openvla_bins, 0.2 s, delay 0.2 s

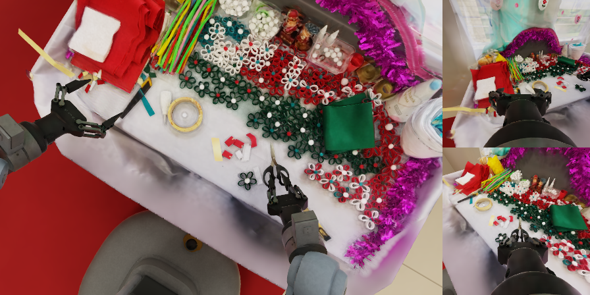R 139 74 818, -11 -55 83, 98 -18 1, 27. L -261 -118 742, 58 -54 61, 69 72 -2, 103. Camera 868, 0 -7 -100

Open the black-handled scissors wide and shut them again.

114 124 127 128 128 112 27 128 128 128 128 128 128 255
